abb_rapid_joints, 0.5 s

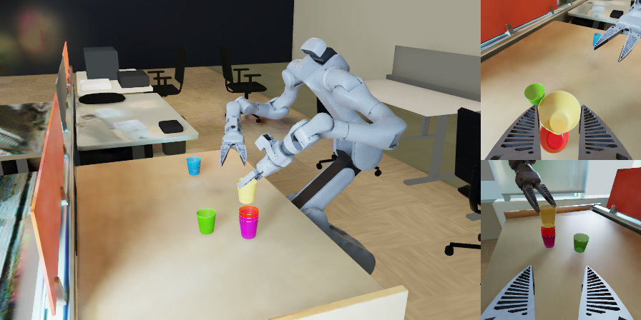R joints -68 -43 2 -136 20 -39 52, 388 -24 188, 29 81 -50, 94 -34 0, 92. L joints 79 66 -34 -118 -31 37 -66, 432 276 223, 34 -62 -71, -88 -47 -1, 78. Camera 980 1686 864, -32 -88 -34, -94 34 0
T_ROB_R: MoveAbsJ [-67.5,-43.3,2.3,-136.3,19.8,-39.2,52.4], vmax, fine, tool0;
T_ROB_R: g_MoveTo 92.0;
T_ROB_L: MoveAbsJ [78.8,65.9,-33.9,-117.6,-30.8,36.5,-66.4], vmax, fine, tool0;
T_ROB_L: g_MoveTo 77.6;

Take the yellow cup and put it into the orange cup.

T_ROB_R: MoveAbsJ [-67.7,-43.4,2.4,-136.4,20.1,-39.2,52.3], vmax, fine, tool0;
T_ROB_R: g_MoveTo 94.0;
T_ROB_L: MoveAbsJ [84.0,67.1,-38.2,-115.2,-33.0,35.3,-64.7], vmax, fine, tool0;
T_ROB_L: g_MoveTo 73.8;
